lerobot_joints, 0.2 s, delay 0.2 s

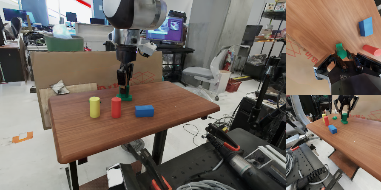R joints -3 35 10 -108 -10 142 -39, 631 73 46, 0 -1 -100, -79 62 0, 37. Camera 116 310 274, 78 -49 -40, -50 -86 9
{"j1.pos": -2.8, "j2.pos": 34.7, "j3.pos": 9.6, "j4.pos": -107.9, "j5.pos": -10.3, "j6.pos": 142.2, "j7.pos": -38.5, "grip.pos": 45}

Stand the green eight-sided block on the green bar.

{"j1.pos": -2.8, "j2.pos": 34.8, "j3.pos": 9.5, "j4.pos": -107.9, "j5.pos": -10.1, "j6.pos": 142.3, "j7.pos": -38.5, "grip.pos": 74}
